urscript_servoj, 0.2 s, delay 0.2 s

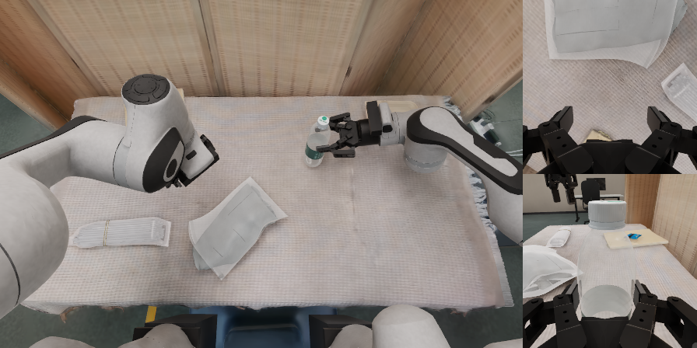R joints 99 -85 -108 -115 -10 127 -145, 563 -174 143, 1 96 -28, 100 -1 -1, 56. L joints -19 -11 9 -147 5 136 77, 431 173 207, 1 3 -100, -69 72 1, 84. Camera 144 -14 873, 39 2 -92, 0 -100 -2
servoj([1.7294, -1.4837, -1.8817, -2.0146, -0.1723, 2.2228, -2.5329]) # right
rq_move(87) # right
servoj([-0.3370, -0.1993, 0.1536, -2.5641, 0.0901, 2.3765, 1.3356]) # left
rq_move(2) # left

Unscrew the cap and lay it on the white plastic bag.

servoj([1.7641, -1.5183, -1.8941, -1.9657, -0.1699, 2.2264, -2.5600]) # right
rq_move(206) # right
servoj([-0.4076, -0.1037, 0.1162, -2.4209, 0.0239, 2.3188, 1.4778]) # left
rq_move(1) # left
